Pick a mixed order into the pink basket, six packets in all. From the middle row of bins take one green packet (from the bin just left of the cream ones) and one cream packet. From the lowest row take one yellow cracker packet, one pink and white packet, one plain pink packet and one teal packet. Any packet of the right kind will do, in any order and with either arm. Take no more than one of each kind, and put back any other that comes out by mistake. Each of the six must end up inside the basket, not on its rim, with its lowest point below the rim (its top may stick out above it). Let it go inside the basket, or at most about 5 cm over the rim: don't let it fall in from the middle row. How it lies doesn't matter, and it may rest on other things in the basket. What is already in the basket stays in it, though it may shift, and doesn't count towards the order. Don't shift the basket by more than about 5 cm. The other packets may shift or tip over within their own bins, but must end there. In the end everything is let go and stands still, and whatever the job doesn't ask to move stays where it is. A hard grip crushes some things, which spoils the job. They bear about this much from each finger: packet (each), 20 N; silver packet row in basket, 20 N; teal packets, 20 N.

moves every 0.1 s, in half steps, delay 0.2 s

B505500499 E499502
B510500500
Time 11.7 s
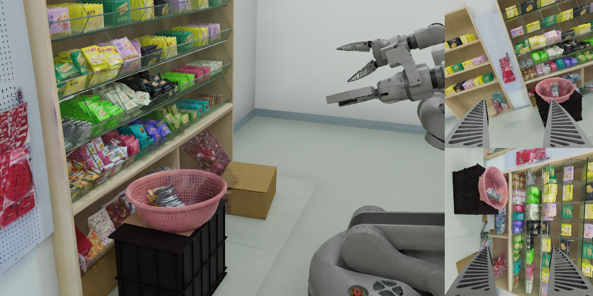C520 R615591739414538534464408514119e739618738 L573584581412533533543529585119e700606525 E500524

B515499500
B519499500
B521499500
B522499500
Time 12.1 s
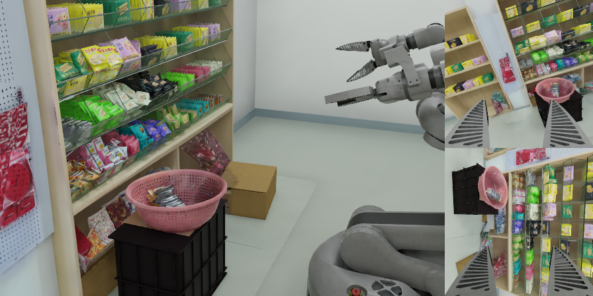C520 R614591740414538534464408514119e737618739 L572584581412533533543529585119e699606525 E500524

B522499500
B522499499
B522498500
B522498500
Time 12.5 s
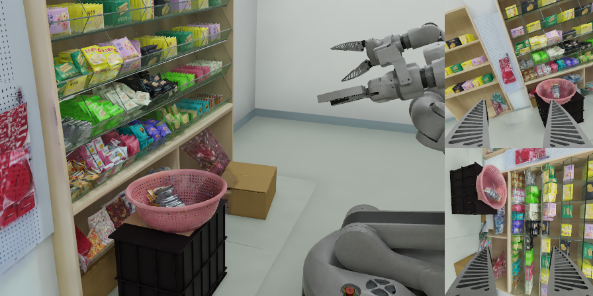C520 R609591742414538534465408514119e733618741 L567584583412533534543529585119e695607527 E500524

B522498500
B522498500
B522498500
B522498500
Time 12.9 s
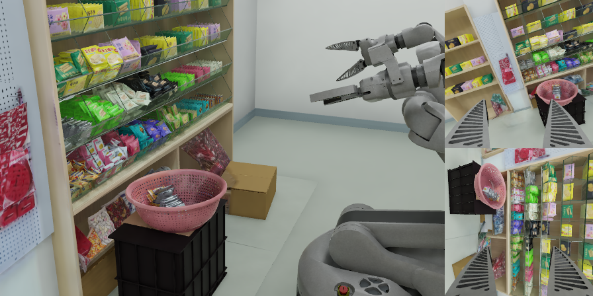C520 R605591744414538534465408514119e728619742 L563584585412533534543529585119e690607529 E500524

B522497500
B523497500
B523497500
B523497500
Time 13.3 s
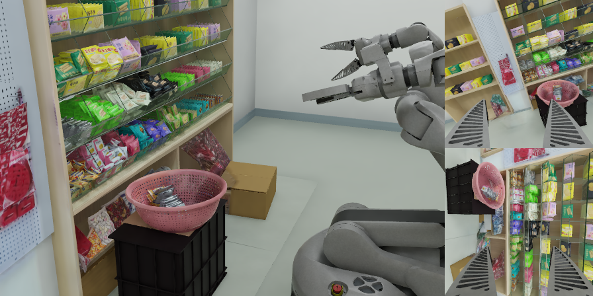C520 R600591746414538534465408514119e724618744 L558584587412533534543529585119e685607531 E500524

B522497500
B522497500
B522497500
B522497500
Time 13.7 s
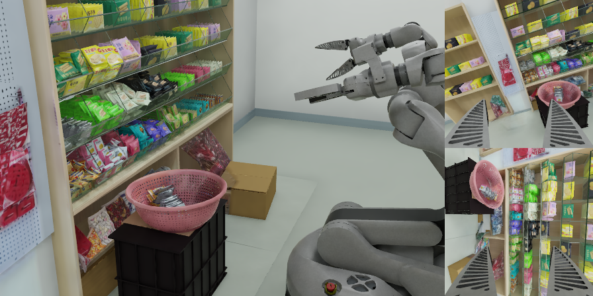C520 R595591748414538534465408514119e719618746 L553584589412533534543529585119e681607533 E500524

B522497500
B522498500
B522498500
B522498500
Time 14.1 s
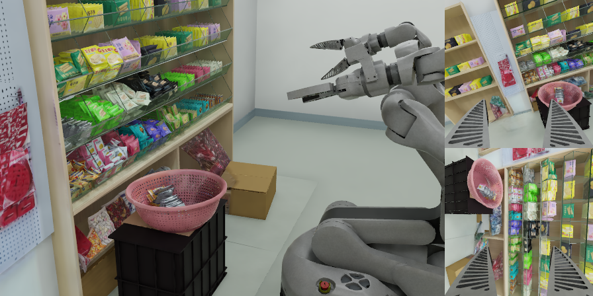C520 R591591750414538534465408514119e715618748 L549584591412533534543529585119e676607535 E500524

B522497500
B522497500
B523497500
B523497500
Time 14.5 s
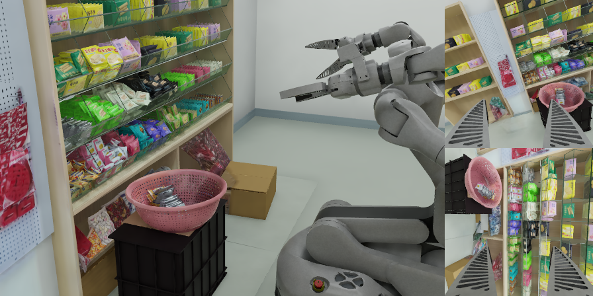C520 R586591752414538534465408514119e710618750 L544584593412533534543529585119e672607537 E500524

B523497500
B522497500
B522497500
B522497500
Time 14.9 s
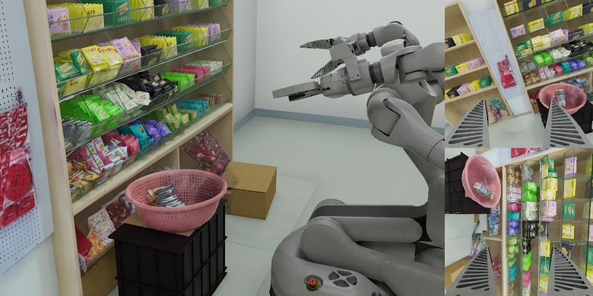C520 R582591754414538534465408514119e705618753 L540584595412533534543529585119e667607539 E500524

B522497500
B522498500
B522498500
B522498500
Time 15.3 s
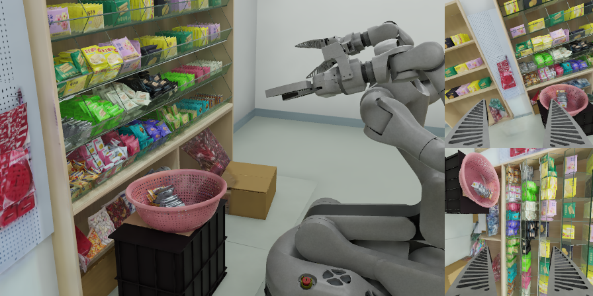C520 R577591756414538534465408514119e701618755 L535584597412533534543529585119e662607541 E500524

B522497500
B523497500
B523497500
B523497500
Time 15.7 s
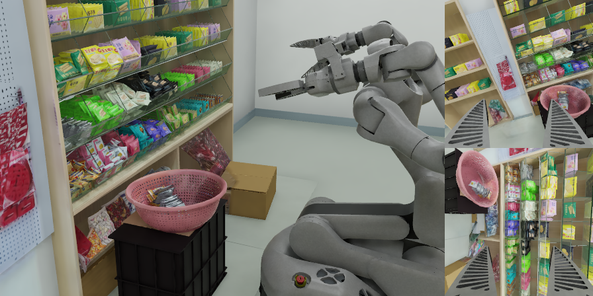C520 R573591758414538534465408514119e696618756 L531584599412533534543529585119e658607543 E500524

B522497500
B522497500
B522497500
B522497500
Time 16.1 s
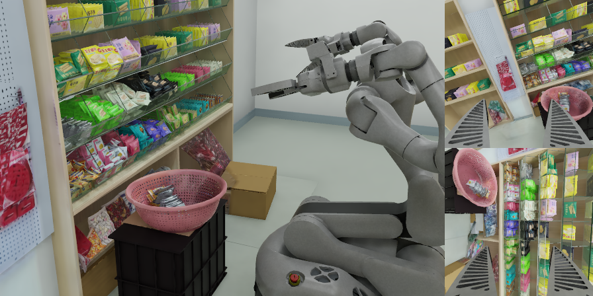C520 R568591760414538534465408514119e692618759 L526584601412533534543529585119e653607545 E500524

B522498500
B522498500
B522498500
B522497500
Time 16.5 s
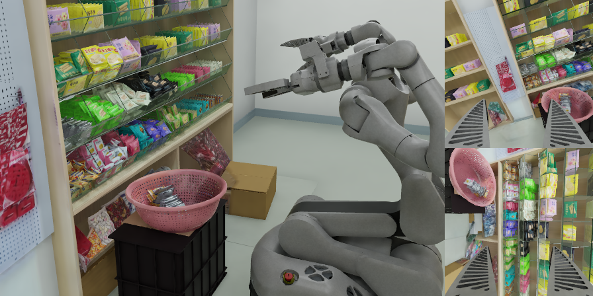C520 R563591762414538534465408514119e687618761 L521584603412533534543529585119e649607547 E500524

B522497500
B523497500
B523497500
B523497500
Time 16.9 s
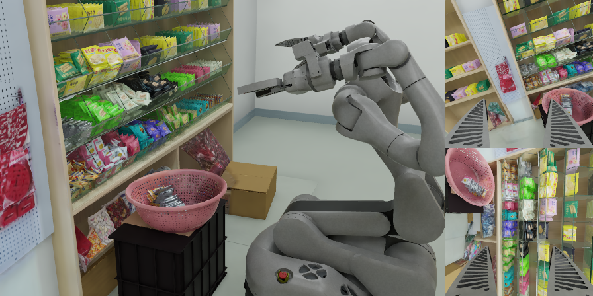C520 R559591764414538534465408514119e682618763 L517584605412533534543529585119e644607549 E500524

B522497500
B522497500
B522497500
B522497500
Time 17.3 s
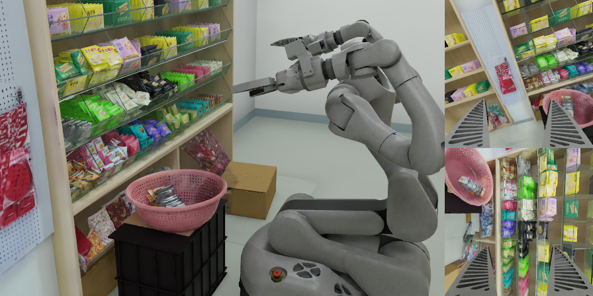C520 R554591766414538534465408514119e678618765 L512584607412533534543529585119e639607551 E500524

B522497500
B522498500
B522498500
B522498500
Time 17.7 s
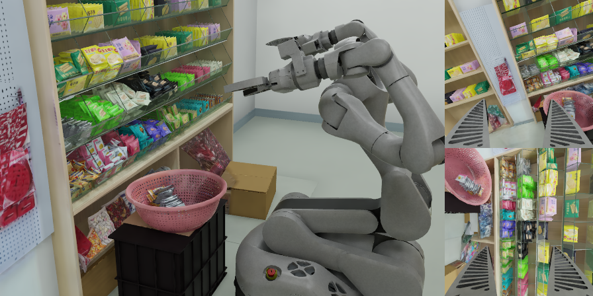C520 R550591768414538534464408514119e673618767 L508584609412533534543529585119e635607553 E500524

B522497500
B523497500
B523497500
B523497500
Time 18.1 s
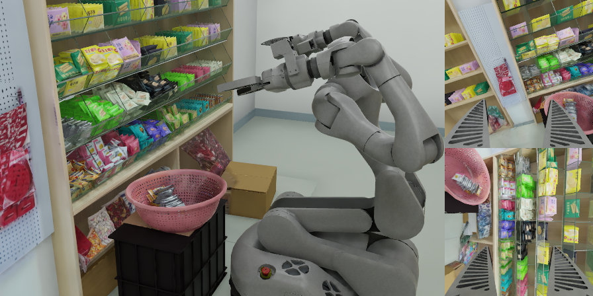C520 R545591770414538534464408514119e669618769 L503584611412533534543529585119e630607555 E500524

B522497500
B522497500
B522497500
B522497500
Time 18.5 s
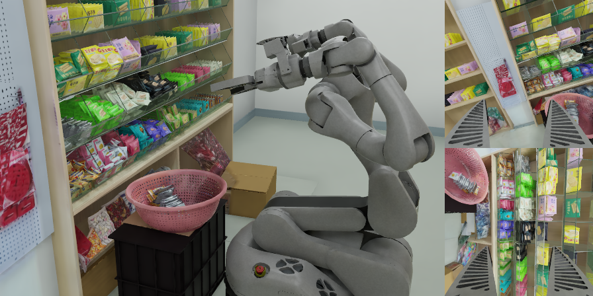C520 R540591772414538534464408514119e664618771 L498584613412533534543529585119e626607557 E500524

B522498500
B522498500
B522498500
B522497500
